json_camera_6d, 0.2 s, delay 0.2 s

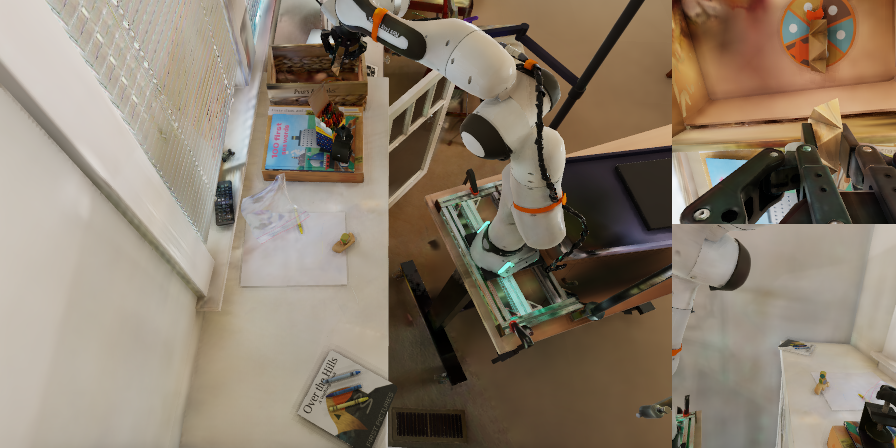R 4 -472 1256, -23 44 87, 96 24 13, 21. Camera 1080, 0 -46 -89
{"arm": {"position": [0.004, -0.472, 1.256], "rotation": [0.150, -0.864, 0.480, 0.961, 0.241, 0.134], "gripper": 0.021}}

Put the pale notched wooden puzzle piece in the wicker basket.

{"arm": {"position": [-0.044, -0.492, 1.326], "rotation": [0.064, -0.889, 0.453, 0.969, 0.164, 0.186], "gripper": 0.000}}
